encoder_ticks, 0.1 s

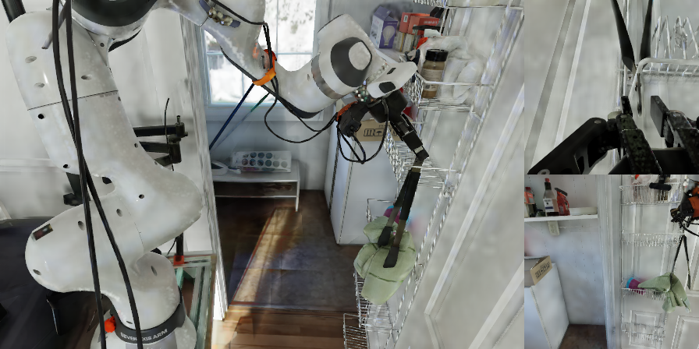R joints -50 -18 74 -128 -28 150 62, 587 214 337, 62 -26 -74, 27 96 -11, 25. Camera 188 -374 664, 6 84 -53, 100 -7 0
1480,1846,2885,591,1732,3750,2757,25

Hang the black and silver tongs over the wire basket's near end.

1519,1832,2851,586,1754,3740,2742,36
